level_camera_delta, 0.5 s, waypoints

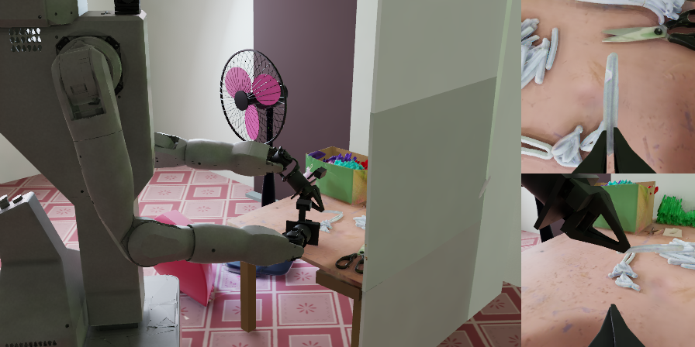R 151 803 1729, 30 11 95, 95 2 -30, 0. L 200 795 1837, 64 66 -39, -51 -2 -86, 6. Base. Camera 879, 0 34 94, 100 0 0

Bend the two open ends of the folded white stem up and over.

R510498523502498499500 L472490512502514497494 B500500500
